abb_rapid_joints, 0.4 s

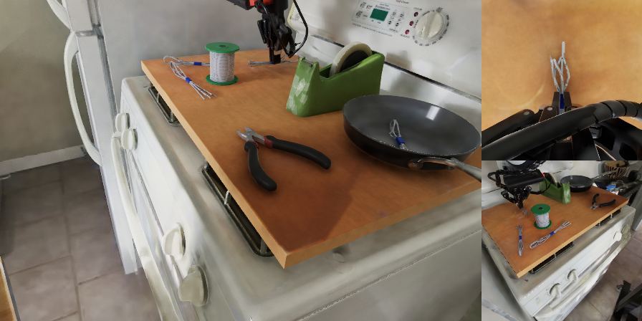R joints 8 47 13 -57 -17 111 38, 778 201 97, 17 -5 -98, -29 -96 0, 8. Camera 175 -368 336, 55 62 -56, 77 -64 5
MoveAbsJ [8.5,46.6,13.3,-57.2,-17.1,111.2,38.0], vmax, fine, tool0;
g_MoveTo 8.1;

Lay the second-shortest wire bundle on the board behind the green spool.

MoveAbsJ [8.2,47.3,13.8,-57.7,-17.3,112.1,35.3], vmax, fine, tool0;
g_MoveTo 0.0;
